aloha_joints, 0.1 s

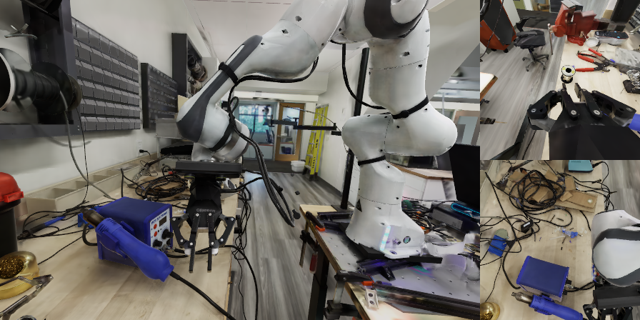R joints 44 27 -36 -126 80 112 33, 485 258 103, -12 77 -62, 99 16 1, 28. Camera 417 566 361, 2 -98 -19, -100 -3 5
[0.776, 0.466, -0.627, -2.199, 1.389, 1.948, 0.580, 0.31]

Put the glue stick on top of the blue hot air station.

[0.743, 0.452, -0.669, -2.146, 1.199, 1.848, 0.572, 0.29]
